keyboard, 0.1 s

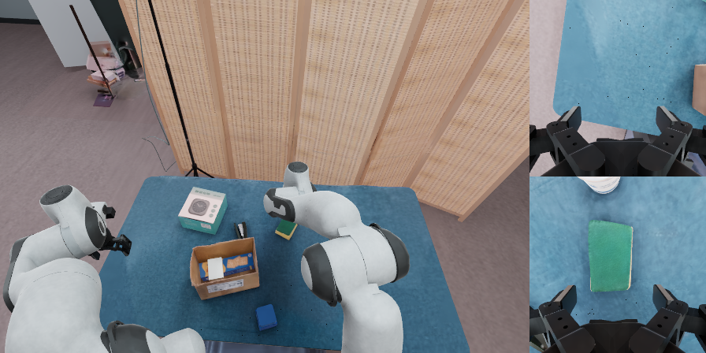R 122 1018 639, -1 100 -1, 88 0 -47, 85. L -487 852 389, 0 100 0, 99 0 15, 85. Camera 1129, 1 76 65, 100 -1 0

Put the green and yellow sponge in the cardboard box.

R> f2 s1 x1
